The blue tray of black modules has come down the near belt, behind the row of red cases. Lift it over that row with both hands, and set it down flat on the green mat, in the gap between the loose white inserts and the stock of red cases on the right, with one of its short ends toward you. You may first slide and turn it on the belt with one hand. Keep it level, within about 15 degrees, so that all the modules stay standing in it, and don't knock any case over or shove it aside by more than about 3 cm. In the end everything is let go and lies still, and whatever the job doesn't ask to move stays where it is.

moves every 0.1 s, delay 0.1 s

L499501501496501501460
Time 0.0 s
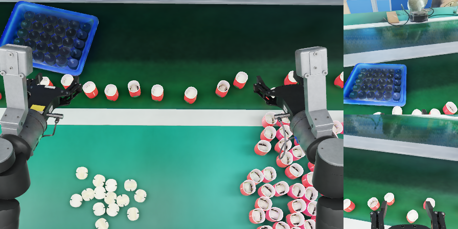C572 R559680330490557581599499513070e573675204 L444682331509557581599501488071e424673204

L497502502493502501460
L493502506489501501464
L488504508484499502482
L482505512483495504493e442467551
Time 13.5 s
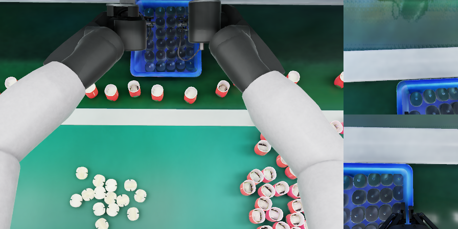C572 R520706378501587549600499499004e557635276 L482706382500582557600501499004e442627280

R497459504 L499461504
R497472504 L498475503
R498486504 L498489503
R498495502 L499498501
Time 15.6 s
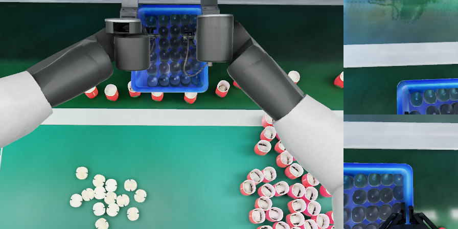C572 R522694361501586550600500499004e574644268 L485694365499582558600501500004e425625277

R512503469 L512504468
R513502467 L513503466
R512503469 L513503469
R512503469e527497488 L512503468
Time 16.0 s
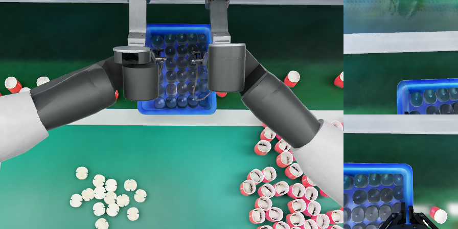C572 R526694348500586550600500499004e584649261 L489694352500581558600500500004e422628274

R513503466e530492488 L513503466
R513502469 L513503469
R512503469 L512503468
R511503465e530478494 L511503465e498496501
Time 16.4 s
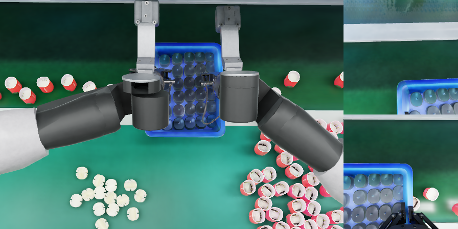C572 R531694334500586550600501499004e595646255 L493694338499582558600500500004e420630273

R511503468e527476496 L511503467e499492503
R509500470 L508500470
R507500466 L507501466
R506503467e517477498 L506503467
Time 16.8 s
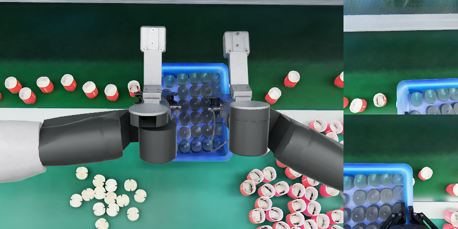C572 R533694322500586550600501499004e604640252 L496695326500582558600500500004e420628274

R504502468e515473502 L504502468
R503500467 L502500467
R502500469 L502500470
R502504469e506480504 L502504470
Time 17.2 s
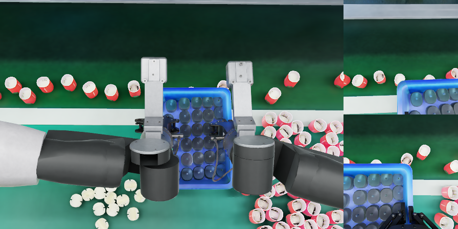C572 R534695308500587550600501498004e609632252 L496696312500582557600500501004e422620277

R502507470e504480506 L502507470
R502507473 L501507473
R502504484 L501504484
R501509489e498495505 L501508489
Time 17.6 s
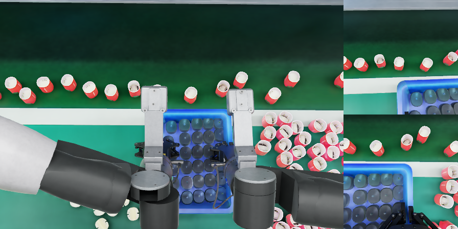C572 R534697297500587550600500499004e611626252 L496698301500582557600500500004e427614280

R501513491e497495506 L501512491e515490505
R502513492 L501513491e516489506
R501509495 L500509496
R500509495 L500508496
